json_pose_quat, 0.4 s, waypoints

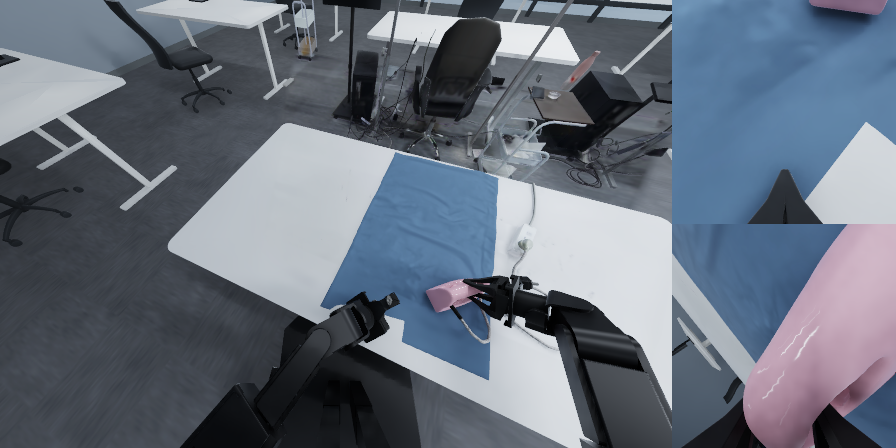R 325 -313 80, 46 63 -63, -70 -18 -69, 34. L 283 -91 13, 31 -62 -72, -89 -45 0, 0. Base. Camera 217 26 590, 51 1 -86, 1 -100 -1
{"right": {"position": [0.325, -0.313, 0.080], "rotation": [0.430, -0.766, 0.476, -0.034], "gripper": 0.034}, "left": {"position": [0.283, -0.091, 0.013], "rotation": [0.196, 0.791, -0.486, 0.315], "gripper": 0.000}, "base": [0.000, 0.000, 0.000]}

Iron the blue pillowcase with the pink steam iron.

{"right": {"position": [0.328, -0.290, 0.080], "rotation": [0.451, -0.760, 0.466, -0.040], "gripper": 0.000}}
